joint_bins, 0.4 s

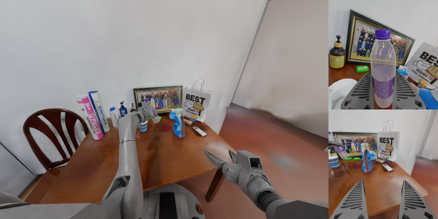R joints -144 5 9 -167 4 -25 6, 207 -268 167, 92 -2 -39, -2 -100 1, 119. L joints 55 -19 -6 -114 0 62 -5, 599 119 201, 92 -20 -35, -7 -93 37, 67. Base. Camera -123 24 592, 89 -1 -46, -1 -100 1

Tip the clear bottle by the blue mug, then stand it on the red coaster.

128 128 128 128 128 128 128 252 123 114 112 133 94 127 157 119 128 128 128
